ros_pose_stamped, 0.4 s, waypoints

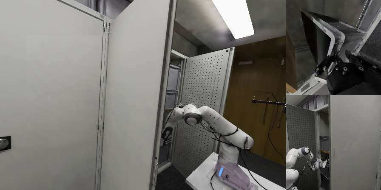R 716 346 282, 75 22 -63, -60 -17 -78, 37. Camera -140 973 867, 80 -59 -9, -58 -81 9
pose: {position: {x: 0.7158, y: 0.3464, z: 0.2823}, orientation: {x: -0.721, y: 0.542, z: -0.259, w: 0.346}}
gripper: {position: 0.0373}

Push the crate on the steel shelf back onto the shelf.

pose: {position: {x: 0.7582, y: 0.3282, z: 0.2823}, orientation: {x: -0.722, y: 0.544, z: -0.257, w: 0.344}}
